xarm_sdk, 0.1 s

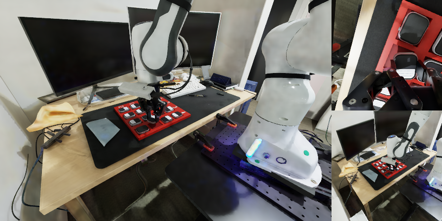R 371 187 46, -3 -2 -100, 97 23 -4, 41. Camera -3 475 368, 61 -60 -52, -70 -72 1
arm.set_servo_cartesian([371.1, 186.7, 46.2, -178.0, 0.5, 103.4])
arm.set_gripper_position(392)

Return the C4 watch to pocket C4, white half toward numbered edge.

arm.set_servo_cartesian([362.0, 182.0, 45.1, -179.9, -0.2, 93.9])
arm.set_gripper_position(266)
